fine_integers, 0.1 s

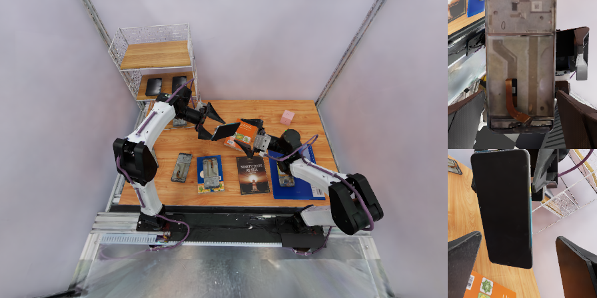R 317 -42 280, 26 96 12, 63 -27 73, 84. L 322 49 281, -9 -90 -44, 39 -43 81, 76. Camera -114 11 864, 51 2 -86, 2 -100 -1
31694,-4159,28045,-9131,-16345,-20559,8360,32244,4864,28070,20079,3530,-3481,7568

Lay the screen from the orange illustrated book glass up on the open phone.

31692,-4159,28045,-9137,-16336,-20553,8399,30974,5281,30571,19317,3446,-3862,6154
